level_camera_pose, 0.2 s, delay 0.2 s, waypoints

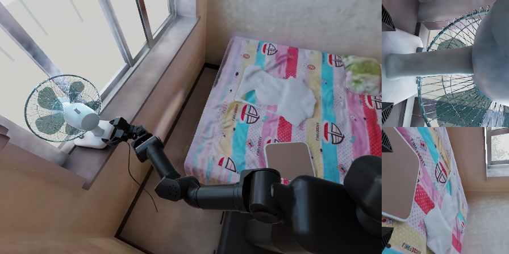R 723 968 245, -33 26 91, 94 1 34, 94. L -494 811 467, -96 20 20, 19 -5 98, 94. Camera 1164, -4 86 51, 100 4 0
R681742311467526591594501534094 L376703367404520520519495598094

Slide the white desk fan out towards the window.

R681742311467525591594501534094 L384701365404519520520494598094
